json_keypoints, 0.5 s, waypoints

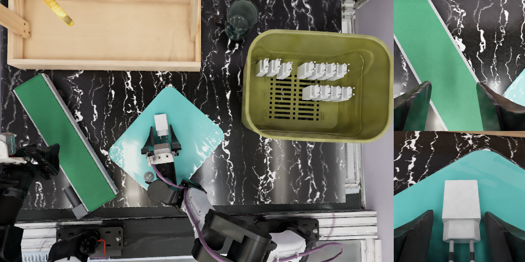R 331 84 20, 99 12 -9, 12 -99 1, 56. L 290 354 169, 81 0 -59, 0 -100 0, 51. Camera 313 0 741, 1 -4 -100, -2 -100 4
{"right": {"points": [212.2, 69.8, 30.7, 326.5, 121.4, 20.1, 335.4, 46.0, 20.7]}, "left": {"points": [193.5, 354.2, 239.8, 290.5, 318.9, 169.1, 290.4, 389.7, 169.1]}}

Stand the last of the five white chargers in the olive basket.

{"right": {"points": [211.9, 68.8, 33.7, 327.9, 105.6, 22.0, 333.3, 59.4, 22.6]}, "left": {"points": [193.8, 354.4, 239.8, 290.8, 319.2, 169.1, 290.7, 389.9, 169.1]}}
